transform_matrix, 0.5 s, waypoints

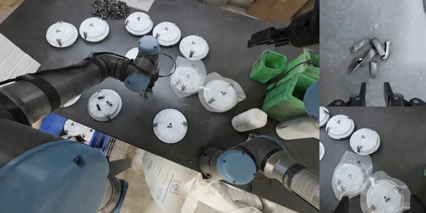R 370 -367 424, 48 0 -88, -2 -100 -1, 88. L 422 -14 68, 0 0 -100, 91 -42 -1, 28. Camera 74 -5 760, 32 -6 -95, -8 -100 4
right matrix: 0.876 -0.017 0.481 0.370 -0.019 -1.000 0.000 -0.367 0.481 -0.009 -0.877 0.424; gripper: 0.088
left matrix: 0.417 0.909 -0.005 0.422 0.909 -0.417 0.002 -0.014 0.000 -0.005 -1.000 0.068; gripper: 0.028

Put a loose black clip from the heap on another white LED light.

left matrix: 0.415 0.910 -0.003 0.422 0.910 -0.415 0.004 -0.014 0.002 -0.004 -1.000 0.016; gripper: 0.029
